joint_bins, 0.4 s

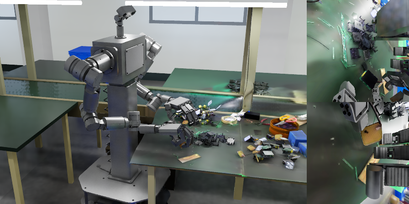R joints -114 111 -142 77 40 54 105, 415 -103 41, 33 17 -93, -86 46 -22, 30, tips -59 -70 134, -69 -116 136, -37 -114 121, -6 -90 64. L joints -60 -111 -77 92 -109 -40 -28, 377 35 109, 16 -18 -97, 96 -21 19, 105, tips -60 57 143, -83 172 130, -63 202 126, -11 105 32. Torso joints 15. Base. Camera 851 -1634 867, -35 87 -34, 93 37 0

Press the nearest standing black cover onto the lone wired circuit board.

170 127 162 129 160 82 124 59 128 128 128 128 128 128 128 128 128 128 128 128 132 134 129 138 130 130 120 223 128 126 129 126 131 128 126 131 127 128 128 128 128 128 128 128
